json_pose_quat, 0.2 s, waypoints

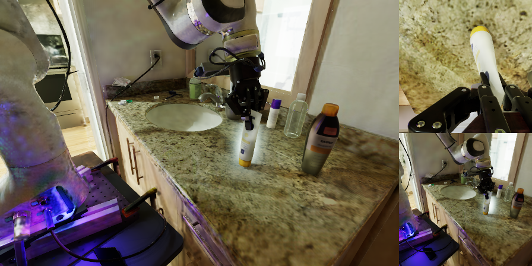R 407 -299 129, -9 -33 -94, 96 -28 1, 14. Camera -17 -506 327, 66 61 -45, 68 -73 2
{"arm": {"position": [0.407, -0.299, 0.129], "rotation": [0.105, 0.788, 0.591, -0.136], "gripper": 0.014}}

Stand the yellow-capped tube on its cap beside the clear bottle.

{"arm": {"position": [0.427, -0.307, 0.158], "rotation": [0.111, 0.759, 0.628, -0.131], "gripper": 0.000}}
